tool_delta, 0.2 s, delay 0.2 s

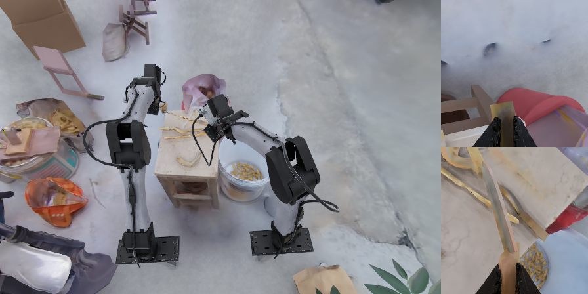R -27 762 538, -28 82 49, 74 -14 65, 11. L -301 782 671, -31 87 39, 9 -38 92, 11. Camera 874, 0 86 51, 100 0 0

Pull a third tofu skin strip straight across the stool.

R497547534516489454489 L500503502500500500489
